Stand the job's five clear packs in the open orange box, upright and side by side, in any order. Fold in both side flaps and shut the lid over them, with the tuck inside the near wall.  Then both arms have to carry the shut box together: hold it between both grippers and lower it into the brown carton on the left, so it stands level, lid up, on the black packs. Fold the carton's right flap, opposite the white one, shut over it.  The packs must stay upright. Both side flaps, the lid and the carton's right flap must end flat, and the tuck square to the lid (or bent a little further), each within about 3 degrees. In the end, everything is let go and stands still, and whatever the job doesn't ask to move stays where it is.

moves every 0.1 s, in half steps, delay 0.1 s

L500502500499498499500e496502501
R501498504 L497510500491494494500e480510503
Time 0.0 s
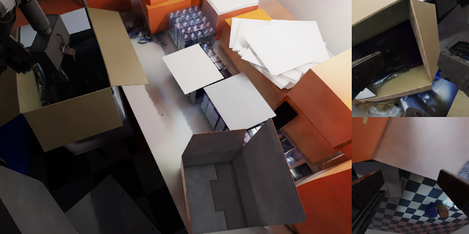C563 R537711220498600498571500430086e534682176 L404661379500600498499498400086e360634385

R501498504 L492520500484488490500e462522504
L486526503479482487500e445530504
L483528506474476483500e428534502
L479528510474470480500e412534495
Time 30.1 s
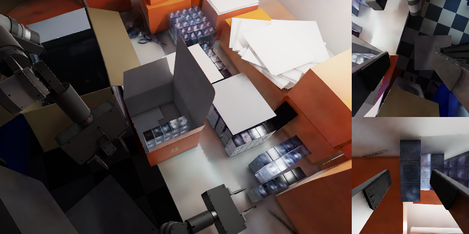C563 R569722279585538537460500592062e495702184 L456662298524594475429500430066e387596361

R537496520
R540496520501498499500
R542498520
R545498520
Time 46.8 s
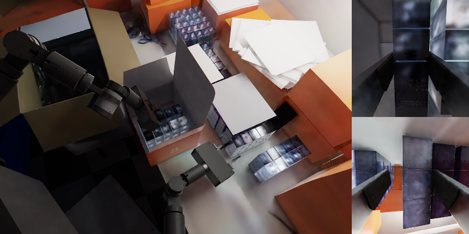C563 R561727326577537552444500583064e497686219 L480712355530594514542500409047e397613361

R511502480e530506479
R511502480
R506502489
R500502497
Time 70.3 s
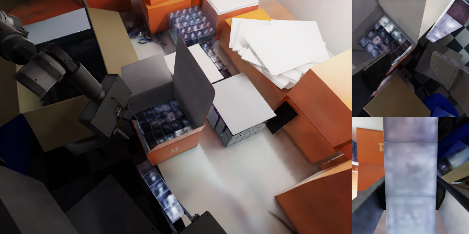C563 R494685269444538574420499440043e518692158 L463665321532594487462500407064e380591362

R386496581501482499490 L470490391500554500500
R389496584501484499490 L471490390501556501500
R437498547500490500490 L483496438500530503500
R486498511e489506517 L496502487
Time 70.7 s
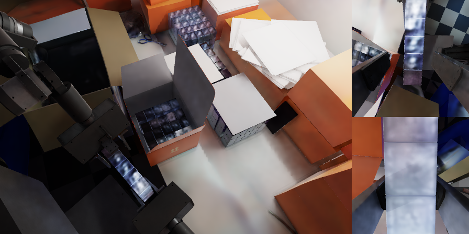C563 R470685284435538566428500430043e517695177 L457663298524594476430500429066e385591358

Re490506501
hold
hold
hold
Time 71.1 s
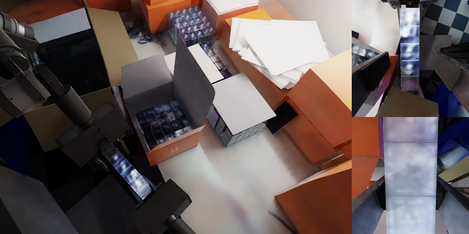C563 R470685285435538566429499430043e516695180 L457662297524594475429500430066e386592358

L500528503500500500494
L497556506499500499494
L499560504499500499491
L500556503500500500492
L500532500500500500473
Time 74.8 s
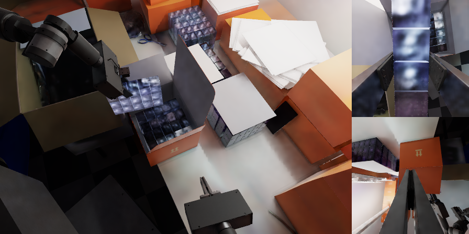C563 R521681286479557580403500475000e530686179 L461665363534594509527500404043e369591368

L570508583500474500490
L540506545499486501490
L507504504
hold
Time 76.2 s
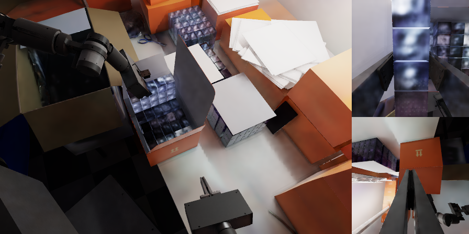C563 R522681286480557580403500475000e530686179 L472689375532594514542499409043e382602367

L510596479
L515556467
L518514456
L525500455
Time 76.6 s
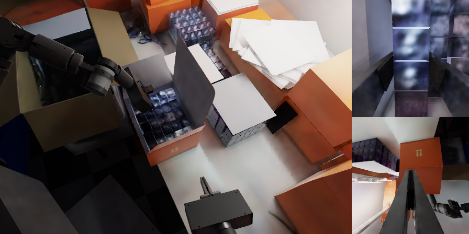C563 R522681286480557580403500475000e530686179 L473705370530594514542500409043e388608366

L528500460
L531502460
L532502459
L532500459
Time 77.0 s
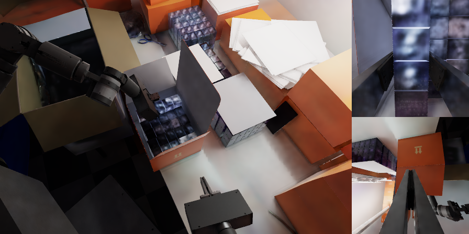C563 R522681286480557580403500475000e530686179 L480704362531594515542501409043e394608361

L532500459
L532502459
L532502459499502501490
L531500457
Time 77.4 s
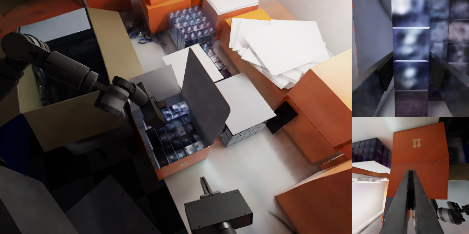C563 R522681286480557580403500475000e530686179 L487704353530594515542501409043e401610354

L531500457
L520502472
L508502483
L484500507
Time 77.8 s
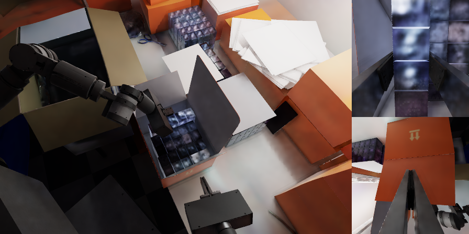C563 R522681286480557580403500475000e530686179 L492704346530594514541501409043e406611349

L463500526
L476522518
L496546507
L500538500
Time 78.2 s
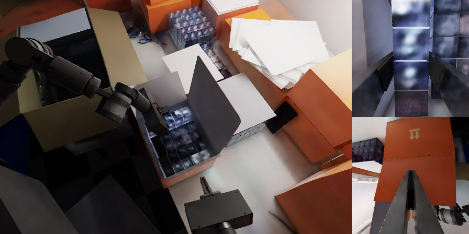C563 R522681286480557580403500475000e530686179 L488707348531594513541499409043e403611352

L500520500
L500508500500500500514
L500502500500500500510
hold
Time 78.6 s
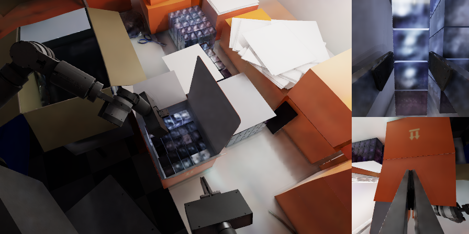C563 R522681286480557580403500475000e530686179 L488712349531594513541500409053e404613352

hold
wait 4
L500466500
L500432500
L493412507500500500491
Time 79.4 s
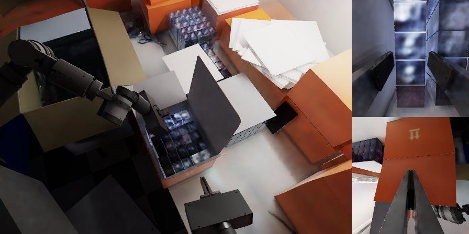C563 R522681286480557580403500475000e530686179 L488707348530594513541500409053e403611352

L484404516500500500491
L476400530501504499484
L468400538501508499486
L461426554500524494487
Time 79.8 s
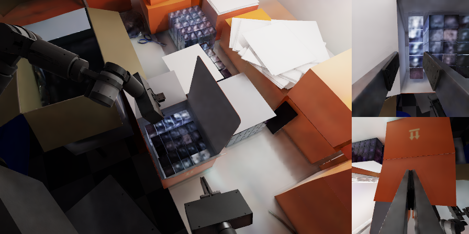C563 R522681286480557580403500475000e530686179 L484686353531594513538500408035e395602356

L455454565500540492489
L451474572500546492488
L449484574499552490491
L448486575499554490491
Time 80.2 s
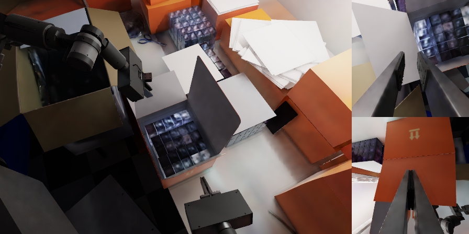C563 R522681286480557580403500475000e530686179 L474677367539592502506500400017e378602369

L448486575499552490492
L448486572499552490489
L448488572497552492492
L469494540497528494500
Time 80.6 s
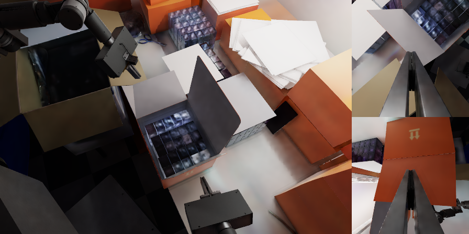C563 R522681286480557580403500475000e530686179 L463673383542589484463501407000e366611378

L493500504
hold
hold
hold
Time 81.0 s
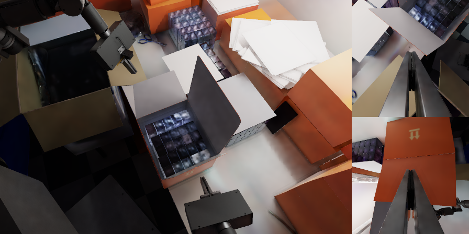C563 R522681286480557580403500475000e530685181 L460673386542588480456500410000e365614379

R482482530 L504530493
R466462560 L508560486
R462468575 L508568483
R462482581 L508568483
R462502581 L513524470
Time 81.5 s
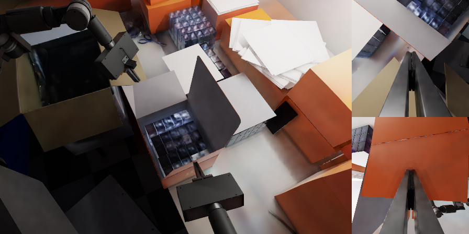C563 R515675299480557580403500475000e530682193 L462684382543588479456500410000e365617380

R463518579e463502562 L517482458
R465536572e458512548 L525454446
R466550565 L528442438
R473564552 L532448431
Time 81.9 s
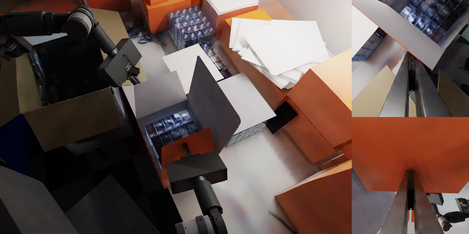C563 R508681315480557580403500475000e523683204 L466680373543588480457500410000e367615378

R479572541 L535462422
R487560524 L537480415
R494546511 L538492414
R521494467 L538512416
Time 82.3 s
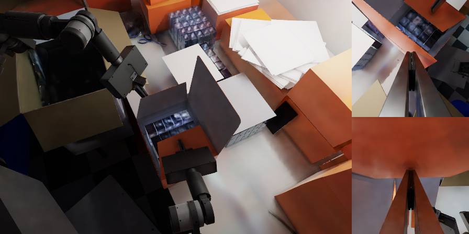C563 R504694323480557580403500475000e519686204 L474673356543588479457500410000e374609374

R548442426 L537528418
R566428425510500501514 L531548426
R572428436521500501509e521508442 L528562435
R583428450535500501515e505522432 L521572450
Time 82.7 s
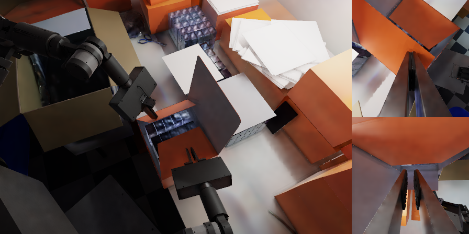C563 R514683310479552583403501475009e524687195 L482680339543588480457500410000e383608369

R592428462547498501515 L517576463e532516484
R595430467550498501521 L510562479e524514487
R595430470550498504517 L503546489
R578452504528504523507 L480478483500498500500
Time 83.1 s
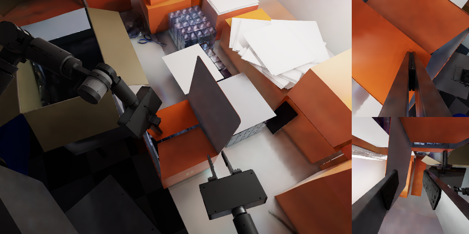C563 R534667302477520595404511474039e524690183 L485695332543588480456500410000e388610367

R561474538509508537500 L458416478500494500500
R524486558503506525500 L459404470500478494500
R493494566499502516500 L463416466500460492500
R476498569499500507500 L466420463500454489500
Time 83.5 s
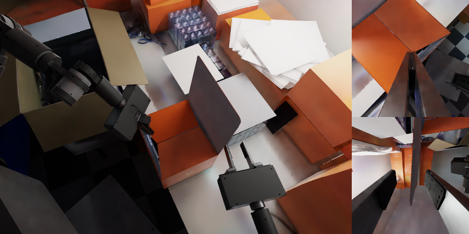C563 R544662310479508597402493479044e524689188 L477680326547587485470500405000e382599365

R469498568 L465424462500452489500
R449502523507494473500 L466424463503452489500
R431502479517490446500 L466426463503450489500
R426516469518490442496e457538466 L482458479503474494500
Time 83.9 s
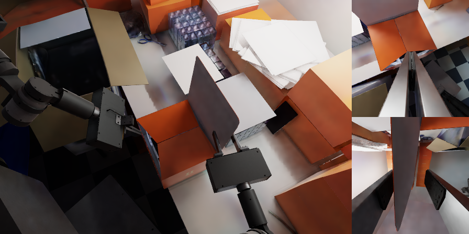C563 R535662319477507597403507476044e521690194 L469664318556583505510499401000e376579353

R428524468520490443500e455536466 L496490496
R431534468520490443484
R433542471520490443485 Le506512514
R439550473521492445482 Le506514517
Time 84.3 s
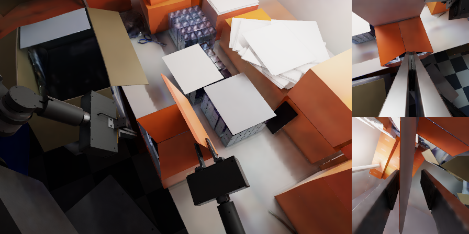C563 R519668312472504596420554474030e512697186 L468661316557582509516501401000e375574347

R446558475521492445485
R452564478522492446490
R456568482522492446493
R476540490511496472500
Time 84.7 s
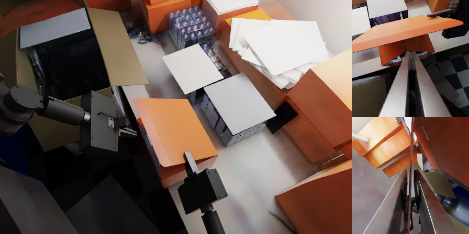C563 R508680307466501594454587483008e505701177 L468661316556582510516501401000e375575349

R494508497
hold
hold
hold
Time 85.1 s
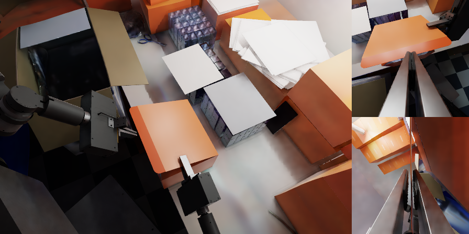C563 R506684306465501594461591485006e502702175 L468661316556582510516501401000e376576349

L520522508
L538544515
L528554511
L514556506
L504556501
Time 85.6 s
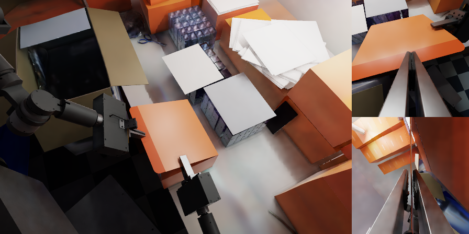C563 R506684306465501594461591485006e502702175 L474669318557582510516500401000e382580350

L500556500e527538518
L500556500e527546524
L499556499
L507534501
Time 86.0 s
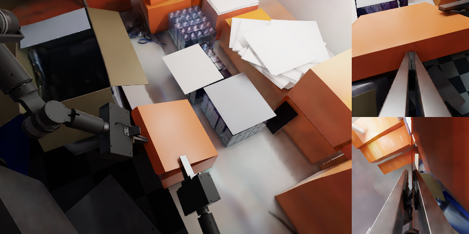C563 R506684306465501594461591485006e502702175 L474681318557581509516500401000e387586353

L516512507
L510504504
Le501510507
R500500500500500500518 L489482494e490500510
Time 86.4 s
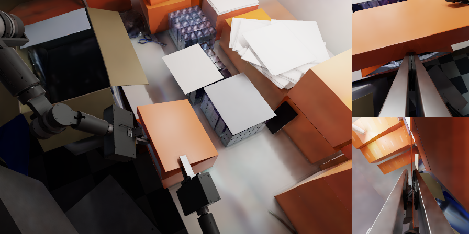C563 R506684306465501594461591485006e502702175 L476685319557582509516500401000e389589353

R500500500500500500518 L475466489
R513500473 L489444494
R524500445 L506428503
R529500436 L537446517497498508500
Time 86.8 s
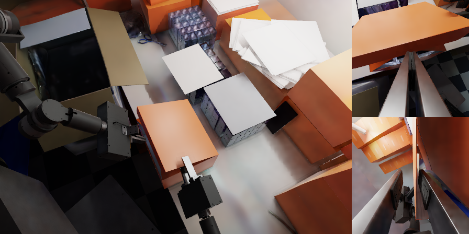C563 R507683302465500594460591485024e503701173 L473676318556582510515501401000e387586353

R528500438 L561472530496498518500
R520514466487496516500 L569488532493498521500e557540483
R513530493475492534500 L576498534494498523500
R510532499473492535493 L527530510497498514500
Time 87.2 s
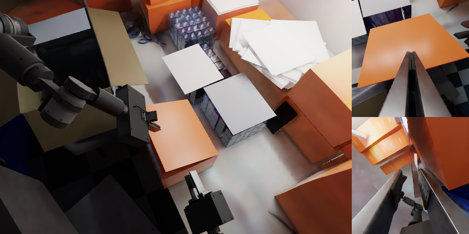C563 R513685292464503593452585479024e505700165 L487669326546589508516501401000e391588350

R510532499472492534493 L476560485
R510532499472492534494 L470564485
R508530500473492535495 L476564490
R508530500473492535495 L482560493
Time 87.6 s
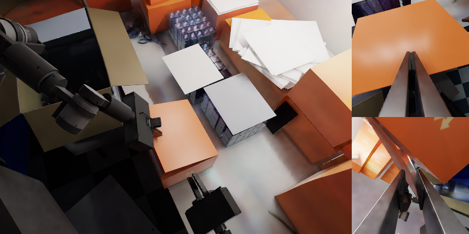C563 R514692292456512589433562459015e513697168 L485680323542590507516500401000e396593349

R510530499473492535500 L486556494
R510530499473492535500 L490550496
R508530500473492535500 L492544497
R507528501475492534495 L494536497
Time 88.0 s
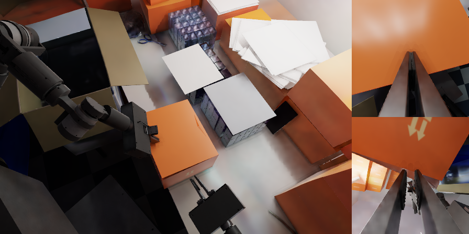C563 R516699292447516583423531444011e519694173 L482692323542590507517500401000e397595349

R508528503475492534495 L499530499
R503520511480492526495 L500516500
R494512520487494516500 L499504499
R489506528493498507500 L497478520496492499514
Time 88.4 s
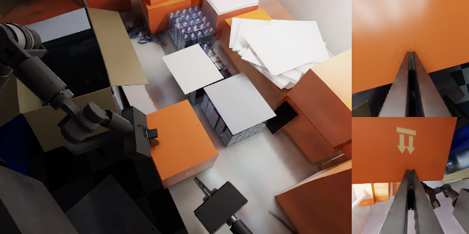C563 R518705293439517577422503437000e523691180 L482697322542590507516500401000e398597350

R485500535 L494452542492484500507
R490500521 L492468559480454503512
R497500506 L492490565469426503514
L490498566466418503522
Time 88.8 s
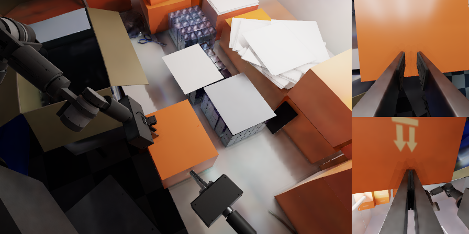C563 R515705298437517576423500436000e523690185 L481691331540591507541489410019e394595354

L490498566463416503518
L490500566463418503522
L490500566463418503518
L490500566463416503522
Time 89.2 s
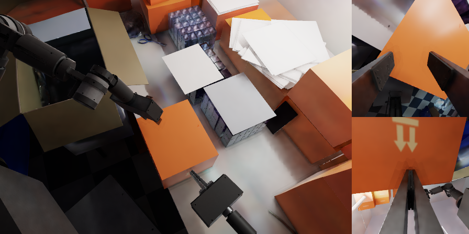C563 R515705298437517576423500436000e523690185 L479690346534594505587471459055e391597358

L490500566463416503518
L492510562469430503515
L492522557475444503511
L493554535487470501500
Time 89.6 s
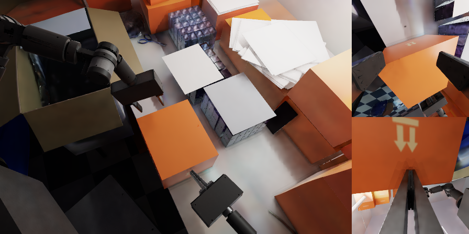C563 R515705298437517576423500436000e523690185 L477692361530595499593471521084e389601362

L497582517497494500500
L497594503
L496598496
L494598492e524538496
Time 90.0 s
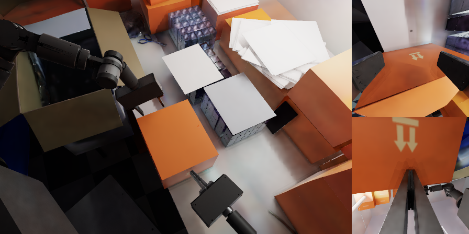C563 R515705298437517576423500436000e523690185 L476709365530595498591472530086e391609364

L494600492e525542491
L496598493
L494600492
L497556494
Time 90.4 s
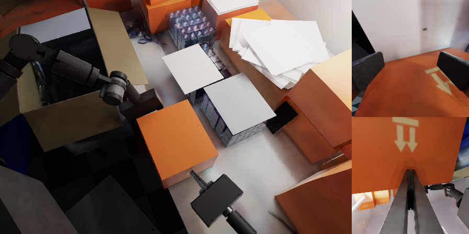C563 R515705298437517576423500436000e523690185 L475730363530595498591472530086e396618363

L497514497
hold
hold
hold
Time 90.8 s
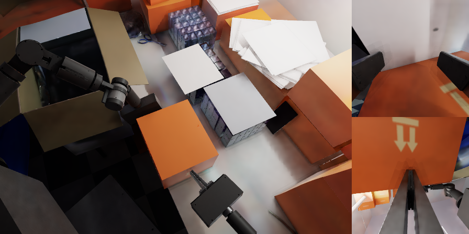C563 R515705298437517576423500436000e523690185 L474735363529596499591472530086e398622362

hold
R496502507 L504500490
R494502514 L510502479
R496500510 L511502475500502500500
L510500476
L510500476
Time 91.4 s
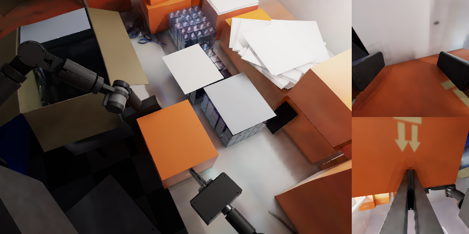C563 R514705300438517576423500437000e523690187 L476735360529596499590473533086e399622361

L508500483
R497496500 L504494490500508500500
R496490501 L501490490500510500500
R496480501 L500480492501508499500
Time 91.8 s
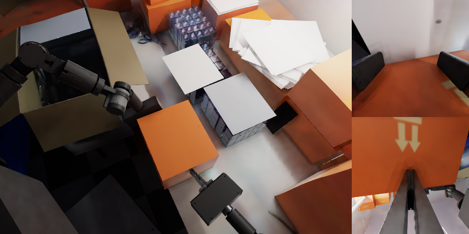C563 R515705299438518576423500437000e523690186 L475735359528596500590474535086e400621360

R494474503 L499472493501508499500
R494472503 L500470494501508499500
R496484501 L503482494501508499500
R496482501 L503482494503508497500
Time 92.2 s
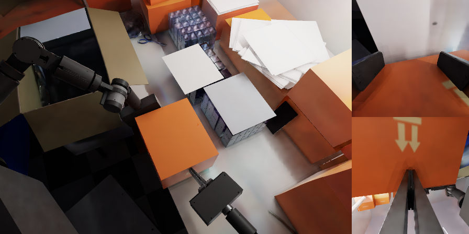C563 R514701299438518576423500437000e524690185 L474731359527596500590475535086e399617360

R494474503 L499474493501508499500
R493472504 L500470494501510499500
R494472503 L500472494501510499500
R497484503 L501482493501508499500
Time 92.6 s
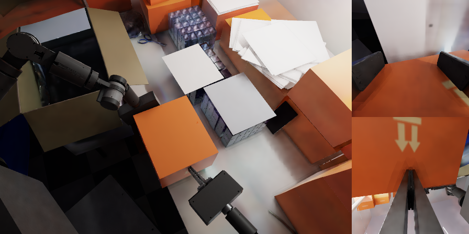C563 R513696300438518576423500437000e524690185 L473726359527596500590475535086e397614361

R499494501 L504494493501508499500
L506498491501508499500
L506498491501510499500
L504498493501510499500
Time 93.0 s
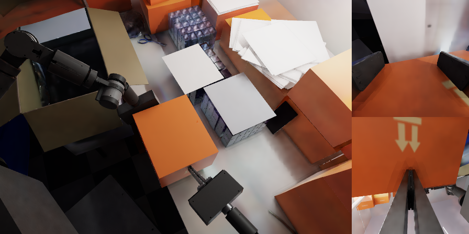C563 R513695300438518576423500437000e525689184 L473725359527596500590475536086e397612361

L504498493503510497500
L504496493501508496500
L506498494500508497500
L506498494501510499500
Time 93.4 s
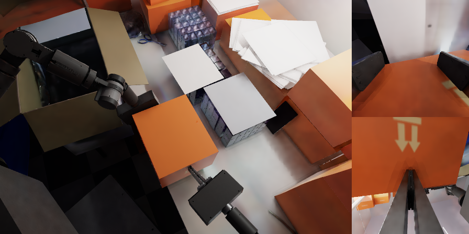C563 R513695299438518576423500437000e525689184 L473725359528596500590474535086e397612361

R500498503 L506498491501508499500
L504498493501508499500
R497496503 L504496493501508499500
R497496503 L506496494501508499500
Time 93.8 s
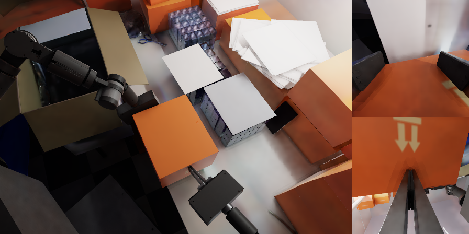C563 R513695300438519576422500437000e525689184 L473725359528596500590474535086e397612361

L506498494501508499500
L506498491501510499500
L506498491501510499500
L504498493501510499500
